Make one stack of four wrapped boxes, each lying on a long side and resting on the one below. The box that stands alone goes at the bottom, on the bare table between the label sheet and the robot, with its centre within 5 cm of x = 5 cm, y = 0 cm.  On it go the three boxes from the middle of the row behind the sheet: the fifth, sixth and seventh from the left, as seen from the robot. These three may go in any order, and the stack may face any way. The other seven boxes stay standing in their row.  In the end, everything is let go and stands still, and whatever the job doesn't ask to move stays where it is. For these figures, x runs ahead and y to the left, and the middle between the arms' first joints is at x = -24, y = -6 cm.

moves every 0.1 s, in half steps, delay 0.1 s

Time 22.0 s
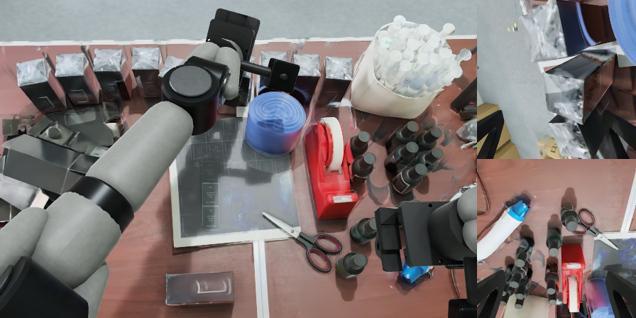C569 R559636274500600501400500496089e621578216 L504658355518581556476559423089e462589250

L512540501496502502500
L512536501496502502500
L512530497
L512522495
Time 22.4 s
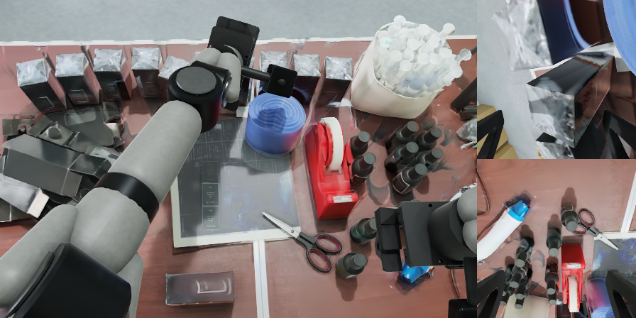C569 R559636274500600501400500496089e621578216 L505666357516582554475557422089e471588252

L506520496
L500522496
L502522494
L506518492
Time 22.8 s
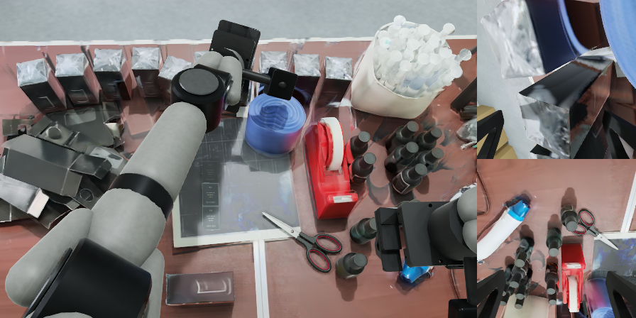C569 R559636274500600501400500496089e621578216 L505668357516582555475557422089e475588253

L506518492
L500518496
L500518494
L505514490
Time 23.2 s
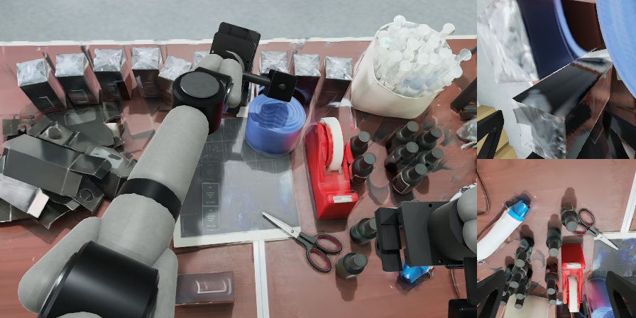C569 R559636274500600501400500496089e621578216 L505669358517582555475557422089e477590253

L504510492
L500508496
L500506496
L502506494
